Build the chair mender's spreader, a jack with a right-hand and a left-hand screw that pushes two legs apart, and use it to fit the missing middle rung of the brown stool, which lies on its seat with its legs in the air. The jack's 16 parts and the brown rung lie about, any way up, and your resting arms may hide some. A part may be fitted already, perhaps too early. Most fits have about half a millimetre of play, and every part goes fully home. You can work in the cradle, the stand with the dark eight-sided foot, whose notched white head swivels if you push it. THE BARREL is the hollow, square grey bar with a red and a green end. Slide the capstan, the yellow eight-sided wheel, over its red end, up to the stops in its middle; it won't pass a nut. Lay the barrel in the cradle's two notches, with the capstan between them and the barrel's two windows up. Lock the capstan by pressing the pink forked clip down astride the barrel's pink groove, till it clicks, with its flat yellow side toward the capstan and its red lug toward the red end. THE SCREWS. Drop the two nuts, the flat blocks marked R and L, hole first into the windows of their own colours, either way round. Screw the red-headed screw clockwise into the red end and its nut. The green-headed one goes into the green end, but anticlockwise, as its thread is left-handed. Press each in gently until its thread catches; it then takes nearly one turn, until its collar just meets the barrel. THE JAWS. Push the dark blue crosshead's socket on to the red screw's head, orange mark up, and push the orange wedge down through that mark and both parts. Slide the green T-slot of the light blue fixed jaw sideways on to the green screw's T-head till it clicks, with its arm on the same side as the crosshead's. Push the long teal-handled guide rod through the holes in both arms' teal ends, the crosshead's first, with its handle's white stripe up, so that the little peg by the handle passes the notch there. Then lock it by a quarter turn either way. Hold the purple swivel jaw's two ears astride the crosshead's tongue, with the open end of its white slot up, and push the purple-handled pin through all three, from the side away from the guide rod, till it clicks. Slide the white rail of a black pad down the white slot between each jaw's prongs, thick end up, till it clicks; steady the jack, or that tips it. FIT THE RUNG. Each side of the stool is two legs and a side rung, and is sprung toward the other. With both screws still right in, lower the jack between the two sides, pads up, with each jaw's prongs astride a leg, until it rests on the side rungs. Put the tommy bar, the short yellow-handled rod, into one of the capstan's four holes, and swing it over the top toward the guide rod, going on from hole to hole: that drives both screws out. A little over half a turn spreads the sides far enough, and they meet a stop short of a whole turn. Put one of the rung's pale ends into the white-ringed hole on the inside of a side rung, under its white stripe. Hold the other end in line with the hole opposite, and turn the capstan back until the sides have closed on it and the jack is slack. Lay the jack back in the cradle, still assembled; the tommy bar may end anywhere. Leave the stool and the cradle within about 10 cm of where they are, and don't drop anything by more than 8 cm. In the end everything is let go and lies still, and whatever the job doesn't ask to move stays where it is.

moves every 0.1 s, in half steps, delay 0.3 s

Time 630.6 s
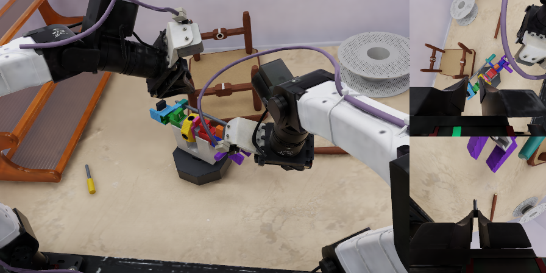C547 R521650367490595530515471595009 L477614397576557532513536407029

R504468511510464447492 L510478502502504490500
R502466513510464445492 L506484501501502492500
R497464514512464445492 L502488500
R495462517514464446492 L500494500
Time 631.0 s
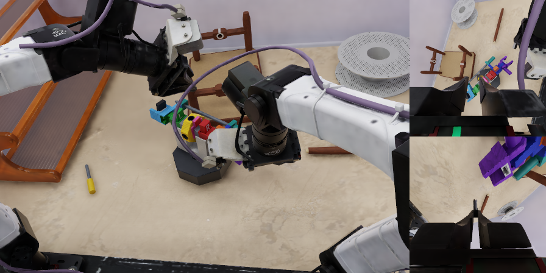C547 R517646369500594533491467594009 L478613397578554531513535407029

R491462517516464446492 L498496500
R487460518518464446492 L496498499
R478458518520464447492 L496498499
R476460520522466449492 L496498499
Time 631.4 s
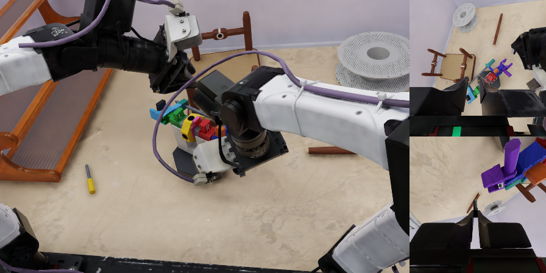C547 R512642370510591539467466588009 L479611397580552531513535407029

R487466518518474457492 L496498499
R491472517517482462492 L496498499
R495476517514486468492
R491478515514488470492
